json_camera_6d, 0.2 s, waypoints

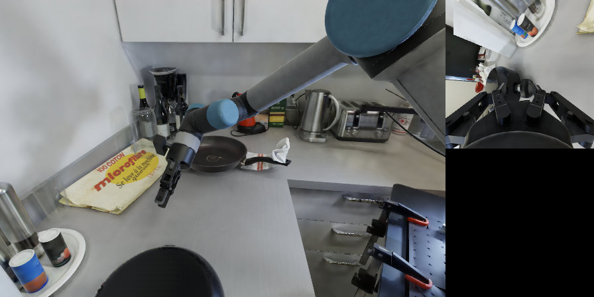R -160 137 564, -29 86 -41, -15 38 91, 62. Camera 921, 0 -90 -45
{"arm": {"position": [-0.160, 0.137, 0.564], "rotation": [-0.944, -0.329, -0.019, -0.151, 0.379, 0.913], "gripper": 0.062}}

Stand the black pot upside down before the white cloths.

{"arm": {"position": [-0.160, 0.113, 0.555], "rotation": [-0.939, -0.340, -0.042, -0.161, 0.330, 0.930], "gripper": 0.068}}
